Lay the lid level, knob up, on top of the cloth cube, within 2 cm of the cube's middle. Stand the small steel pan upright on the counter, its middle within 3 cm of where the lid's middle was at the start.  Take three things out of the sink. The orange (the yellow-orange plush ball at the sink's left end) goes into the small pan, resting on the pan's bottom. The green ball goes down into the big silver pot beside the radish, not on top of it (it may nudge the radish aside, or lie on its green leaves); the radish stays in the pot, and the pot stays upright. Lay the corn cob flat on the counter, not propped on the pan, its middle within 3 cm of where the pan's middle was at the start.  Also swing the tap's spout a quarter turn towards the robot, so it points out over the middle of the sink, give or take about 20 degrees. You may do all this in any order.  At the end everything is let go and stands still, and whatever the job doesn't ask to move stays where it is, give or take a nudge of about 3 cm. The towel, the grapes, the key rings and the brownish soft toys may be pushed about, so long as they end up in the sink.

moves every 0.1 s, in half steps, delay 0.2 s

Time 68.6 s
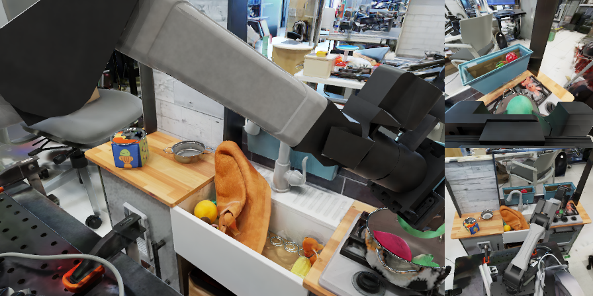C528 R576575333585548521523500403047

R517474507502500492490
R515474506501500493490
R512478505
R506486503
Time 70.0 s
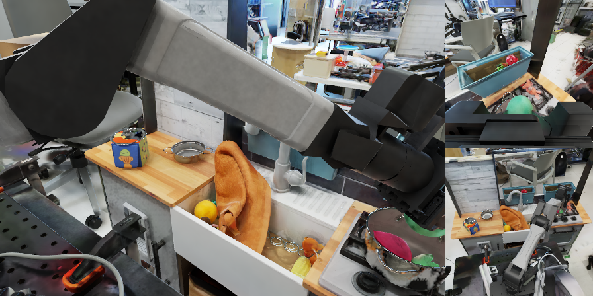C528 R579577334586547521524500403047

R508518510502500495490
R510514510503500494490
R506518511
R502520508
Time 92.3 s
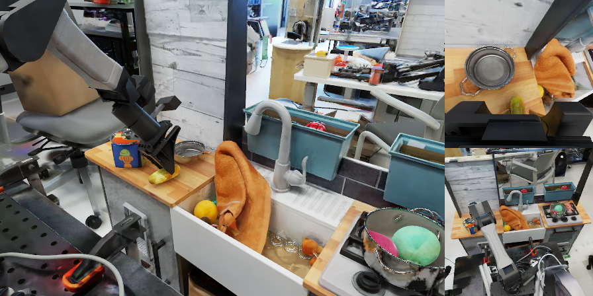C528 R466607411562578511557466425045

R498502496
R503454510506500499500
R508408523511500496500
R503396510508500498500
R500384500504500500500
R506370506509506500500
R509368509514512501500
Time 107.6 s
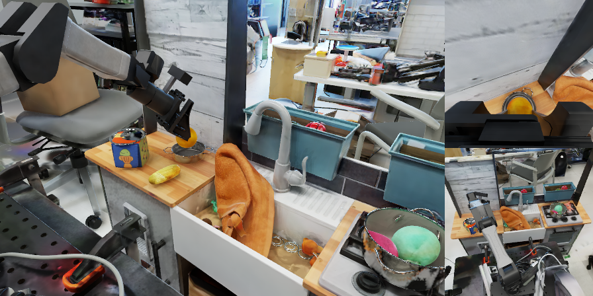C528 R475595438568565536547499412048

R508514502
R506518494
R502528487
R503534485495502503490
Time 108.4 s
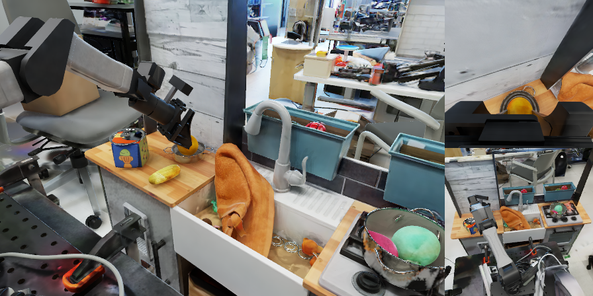C528 R476601439568563537548500412048

R505496497
R505496497
R505496497
R507496496
R505496497
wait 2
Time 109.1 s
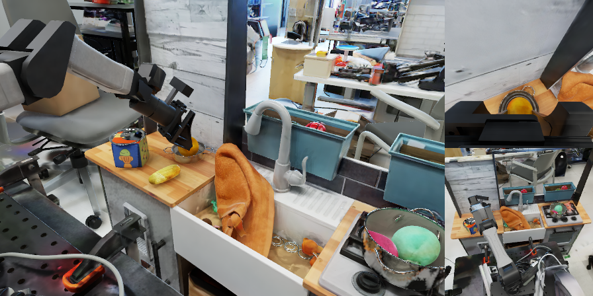C528 R476601438568564536547500412048

hold
hold
hold
R496498502500500500521
R498498501500500500521
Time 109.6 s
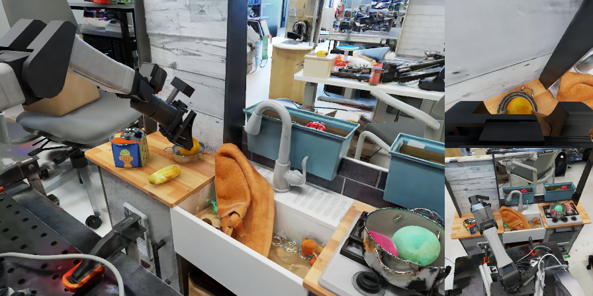C528 R477601438568564536547499412048

R498498501503500501520
hold
hold
R496502497
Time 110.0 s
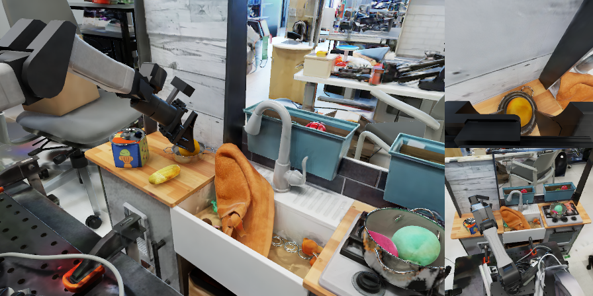C528 R477601438568564536547500412068

hold
hold
R504446516506500499500
R509396529513500495500
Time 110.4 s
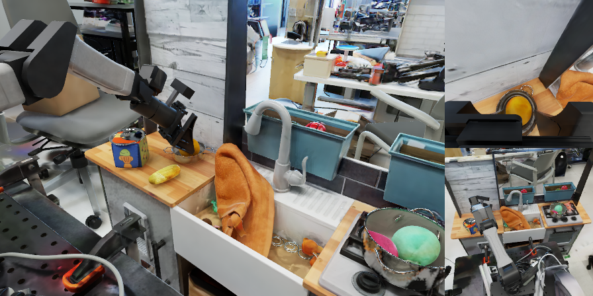C528 R476603437568564535547499412067

R505388518510498497500
R501386506505498497500
R502384499
R503392494
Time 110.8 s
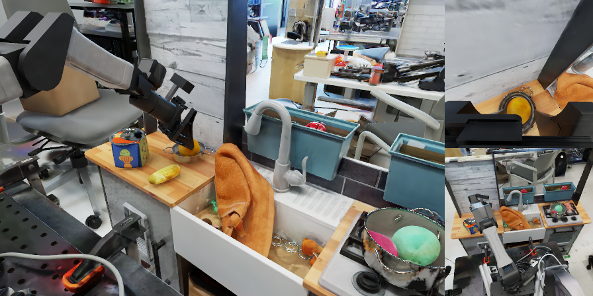C528 R477596437568564536547500412067

R515410481506496494500
R526422472510492490500
R540434456512488484500
R550442441508484482500
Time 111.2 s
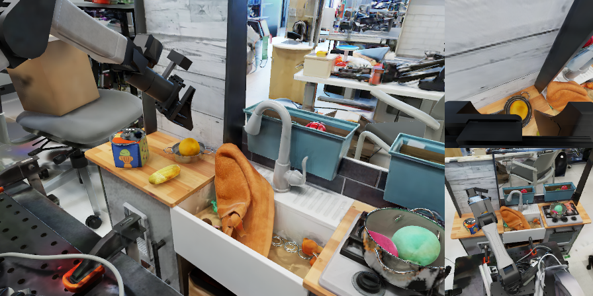C528 R477583436569561538547502412067

R551448431506480478493
R551452431505478477493
R537460448501478481500
R537462450501478481500
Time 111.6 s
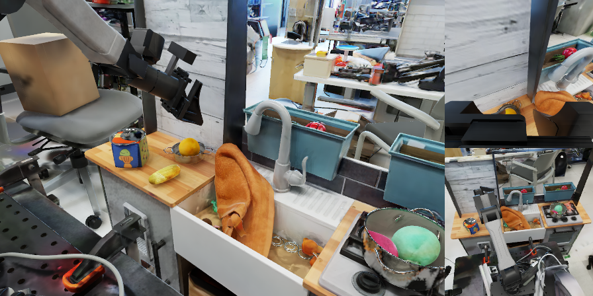C528 R485575427573549547551507414060

R540458453505476479495
R544456451505476477500
R551472447504476477500
R551490447502474478500
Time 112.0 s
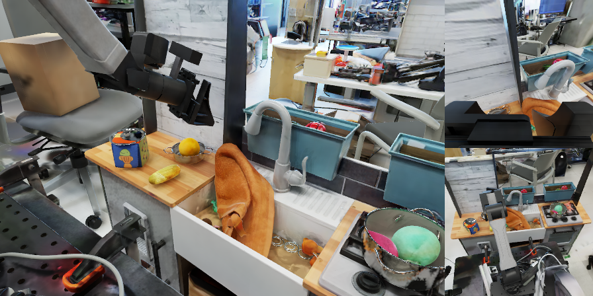C528 R492572417574539555557506418056

R541502455499476482500
R533520464497476486500
R526530477498478488500
R520546482496480493500
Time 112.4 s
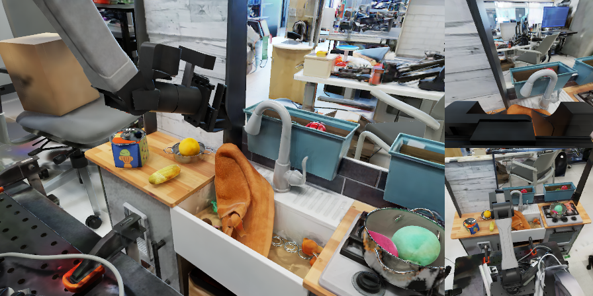C528 R501570409574529561563504422055

R508564482490484499500
R509566491490486499500
R511548503495488496500
R515534510497488495500
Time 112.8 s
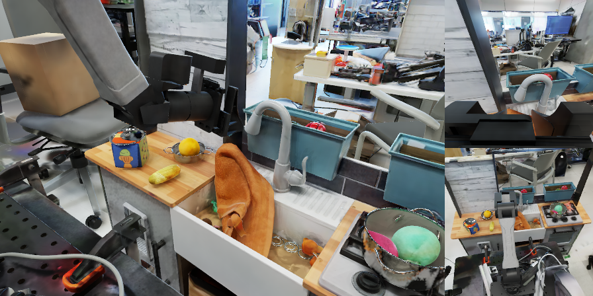C528 R507569405571522567568503427055

R519520515499492494500
R523510517502492492500
R523508517501494490500
R523514513501494493500
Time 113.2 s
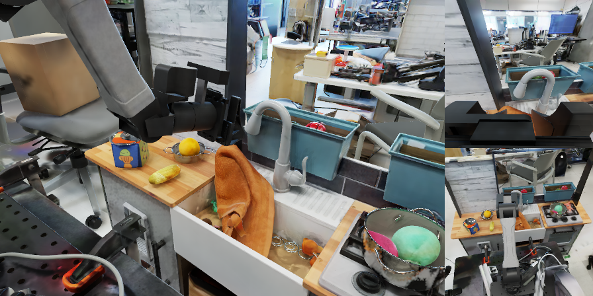C528 R508574405568521570571502430055

R521518509499494494500
R515518507499496494500
R512516505497496495500
R507516505498496496500
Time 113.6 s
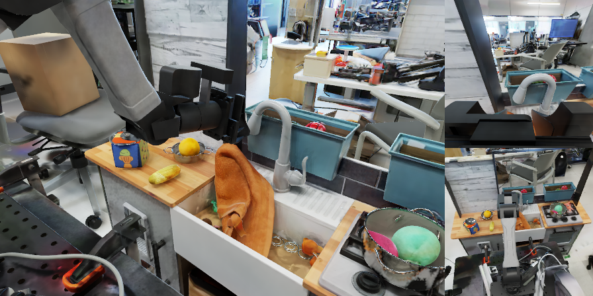C528 R511573407568517571572502431055

R507516505
R507516505
R507518505
R505516502
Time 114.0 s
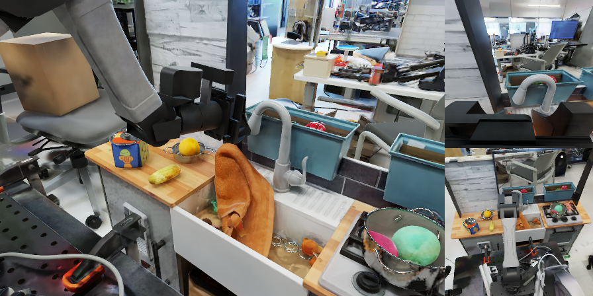C528 R511573407568516572573502431055

R503508501
hold
R503496501
hold
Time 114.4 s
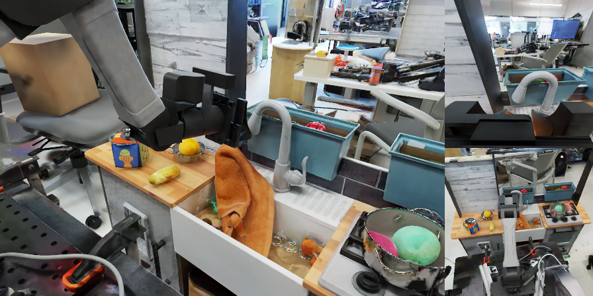C528 R512576407567517572573501432055

hold
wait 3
R502508508496500502500
R504516516496500505500
R517520532496500505500
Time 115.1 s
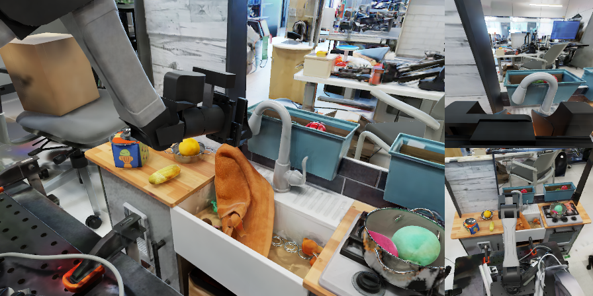C528 R512575408567517573574500432055

R521522539495498503500
R515518531
R513514527
R512514526
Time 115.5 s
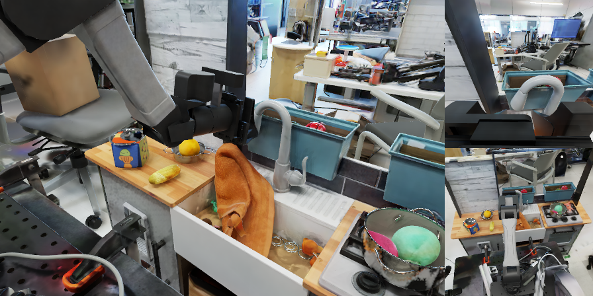C528 R516577412567518572574500432055

R509514520
R505516518
R505516518
R503514519
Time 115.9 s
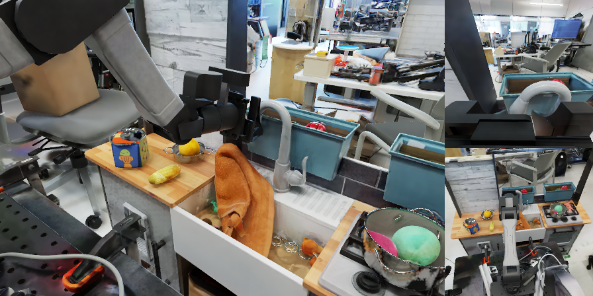C528 R520577415567517572574500432055

R502514517
R500514512
R495514507
R493514504
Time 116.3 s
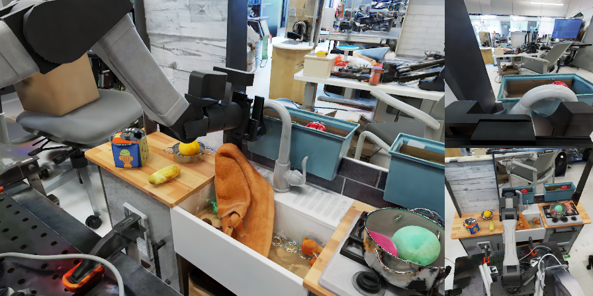C528 R522578418567517572574500432055

R494508506498500501500
R495500507502500499500
R494502506
R494504506
R493506504
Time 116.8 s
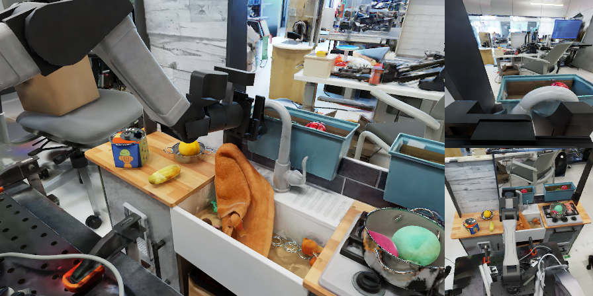C528 R522578418567517572574500432055

R495506503
R495506503
R493506504
R495506503
R495506503
R495504503
R496502505
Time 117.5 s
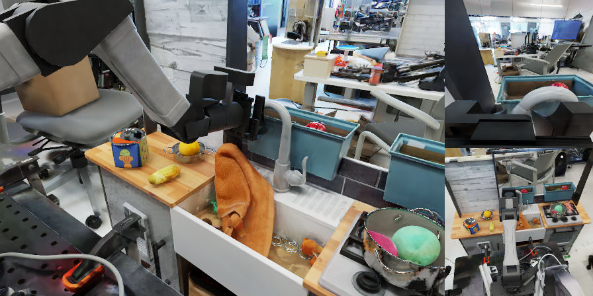C528 R522577418567517573574500432055

hold
hold
hold
R504498498
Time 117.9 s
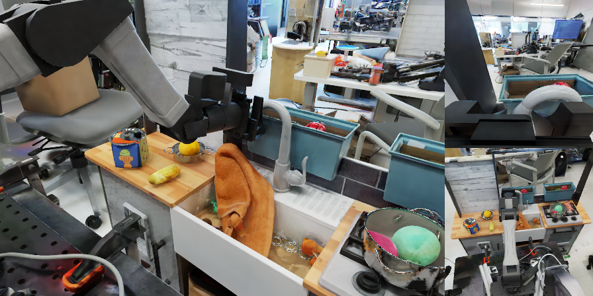C528 R521578419566517573574500433055

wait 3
R502500499500500500495
R502500499500500500495
R501500497500500500493
R501500497500500500493
R501502497498500501493
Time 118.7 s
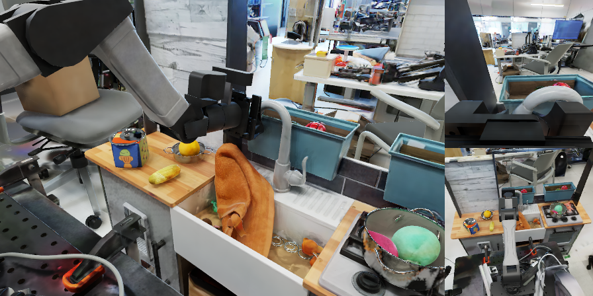C528 R521578419566517573574500433048

R498502501498498501493
R498500501500498500495
R498500501500498500493
R498502501500498500507
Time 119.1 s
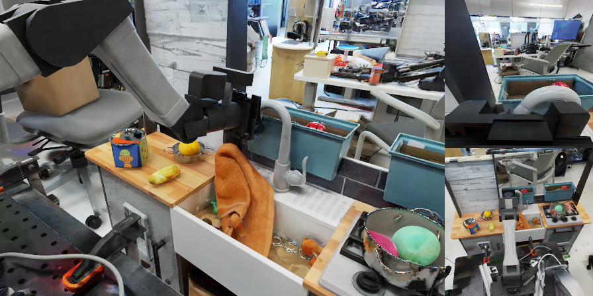C528 R522578419567517572573500432040

hold
R498466492504496498500
R497432486504492495500
R484438475504478495500
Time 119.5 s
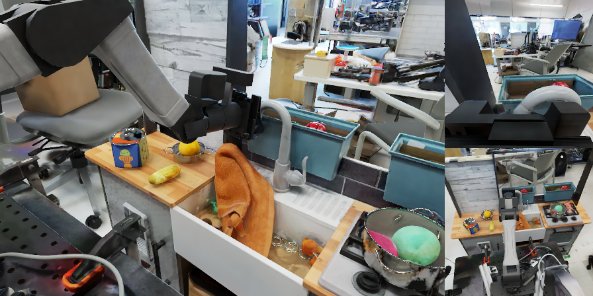C528 R522578419567517572573500432039

R476442465503470494500
R474444457504460491500
R475446450500454488500
R478448444500448488500
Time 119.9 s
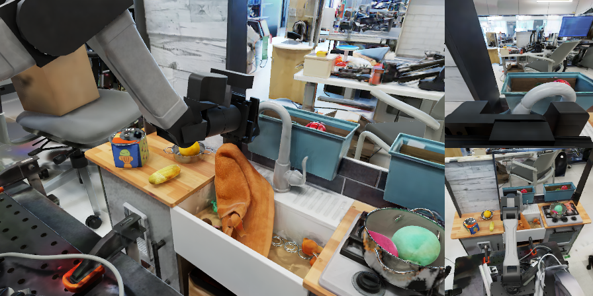C528 R518578415559518579580502440038

R480452438500446488500
R489454438500446488507
R498456437502446487500
R502478442501450493500
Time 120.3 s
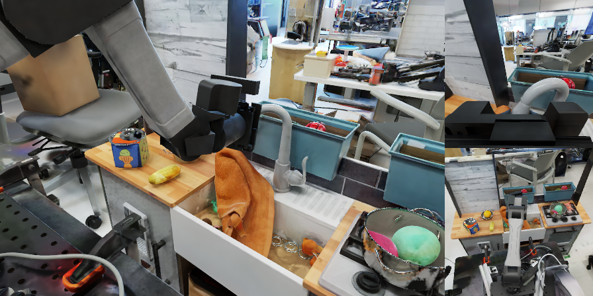C528 R514578406537519591592503462038

R504500445499454494500
R505508459501464493500
R513506457504462491507
R517504452502462492500
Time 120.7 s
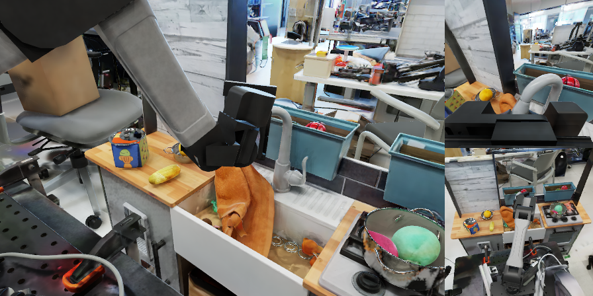C528 R514578398515520597598506483037

R515504457502470492500
R519502460503474489500
R518502463503476489500
R518502467503478489500
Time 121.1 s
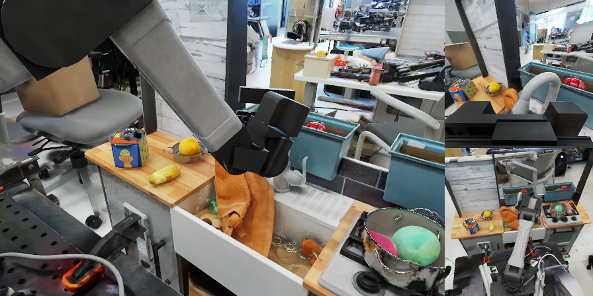C528 R515578392495519598600507504036

R519502469505482488500
R520502471505484488500
R520502471506486490500
R520502471508488489500
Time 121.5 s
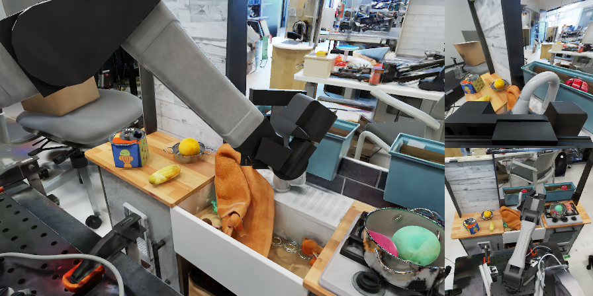C528 R517578389485520597599507514036

R521502472508490489500
R518502474506494490500
R515502478506496490500
R517500481505500488500
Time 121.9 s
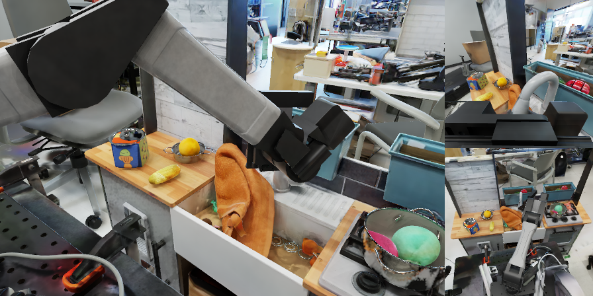C528 R518578387477519595597507522036

R518498488507500487500
R517500486506500490500
R516500487504502491500
R516498487504502491500
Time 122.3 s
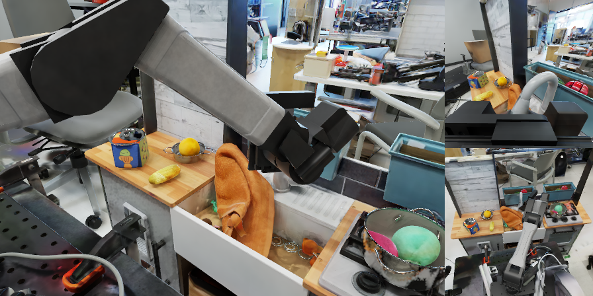C528 R518578386476518595597504524036

R516500487502502492500
R516500487501502493500
R516500487502502492500
R515500490501502493500
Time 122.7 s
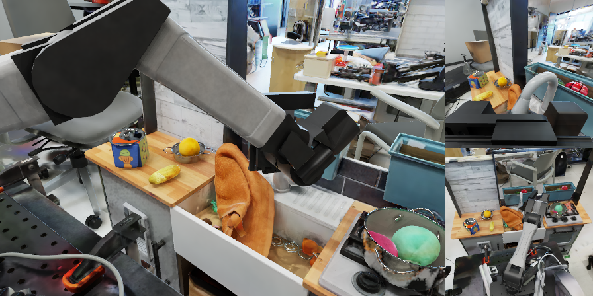C528 R519578386476517595597503524037

R513500491500502496500
R511500494
R506500499
R506500499
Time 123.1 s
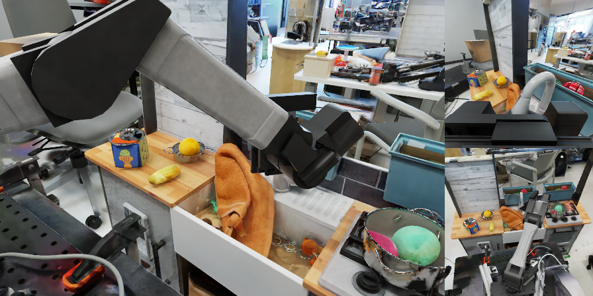C528 R520578385476517596597501524037

R506500499
R506500499
R504500500
R504500500
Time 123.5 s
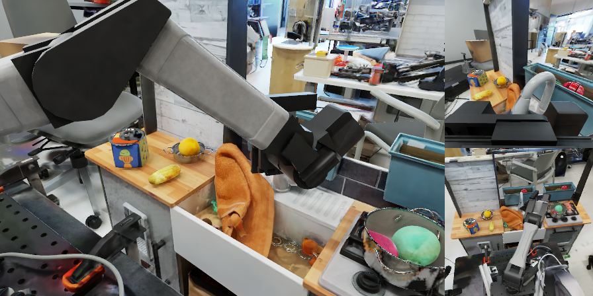C528 R520578385476517596597501525037

R504500500
R504500500
R504500500
R504500500
hold
R503500501499502498523
R503500501499502498523
R494500501501500502513
